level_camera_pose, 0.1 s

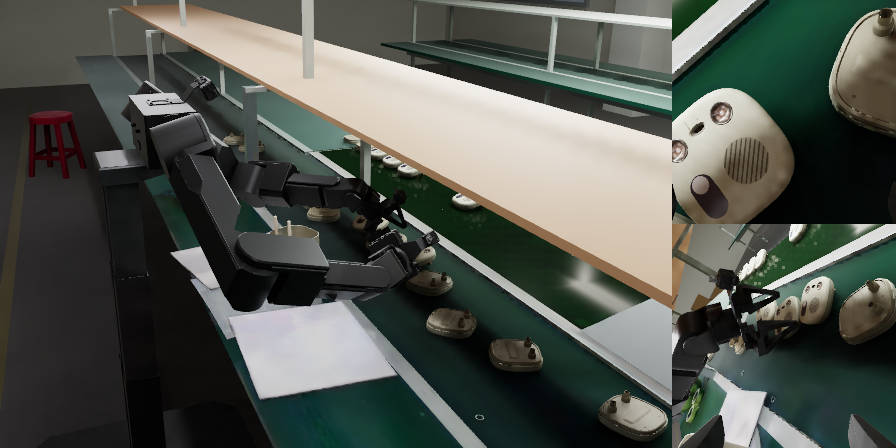R 139 600 1466, 23 18 96, 53 80 -28, 58. L 169 697 1819, 70 71 0, -28 27 -92, 99. Camera 804, 0 34 94, 100 0 0
R535650616523518596553580472058 L542674705570571500472527408099

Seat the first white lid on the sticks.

R535650617523518596553580472059 L541678705564577503484518403100
